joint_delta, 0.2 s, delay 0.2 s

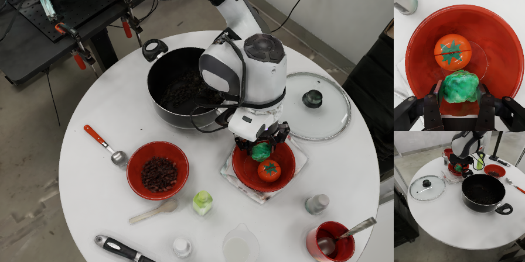R joints -3 74 4 -64 -9 150 45, 790 4 61, 22 -1 -98, -62 -77 -13, 51. Camera 878 -336 774, -32 34 -89, 74 68 -1

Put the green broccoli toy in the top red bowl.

R500500500500503500499465
